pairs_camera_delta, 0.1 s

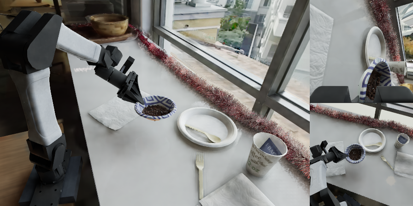R -53 0 720, 82 51 28, 54 -49 -68, 8. Camera 507, 4 -82 -58

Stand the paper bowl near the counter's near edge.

position x=-13 y=+49 z=-49 rotation rx=-0.5 ry=+13.1 rz=+9.9 grip=-2
